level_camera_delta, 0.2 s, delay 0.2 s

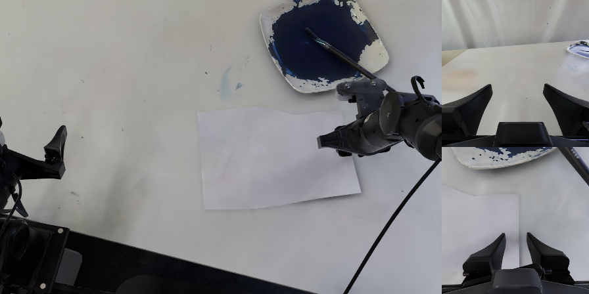R 249 693 274, -2 98 18, 99 0 11, 41. L -309 574 254, 10 40 91, 98 9 -15, 100. Camera 723, 0 93 36, 100 0 0

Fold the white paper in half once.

R501511498501501500499
